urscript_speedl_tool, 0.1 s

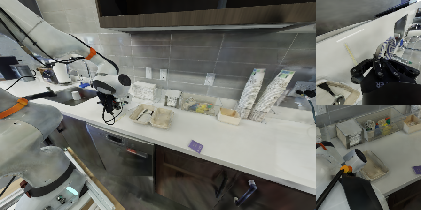R -331 387 668, -50 72 48, -53 -69 49, 13. Camera 492, 1 49 87, 100 -3 0

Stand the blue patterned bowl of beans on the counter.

speedl(in_tool([0.023, -0.025, 0.099, 0.00, 0.03, -0.02]), a=5)
rq_move(217)
